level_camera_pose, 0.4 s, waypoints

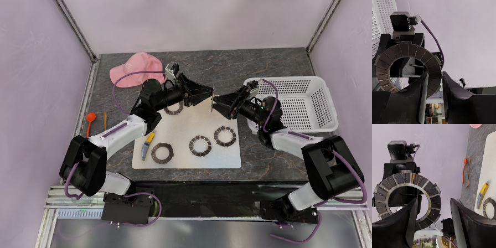R 65 715 451, -81 -3 59, 2 100 7, 47. L 34 640 447, 92 -4 39, -1 -100 -7, 19. Camera 945, -6 89 45, 100 6 0
R516679363419497559502600507047 L509660362592496539499400493019

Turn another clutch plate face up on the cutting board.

R516679363419497559502600507006 L509660362592496539499400493000
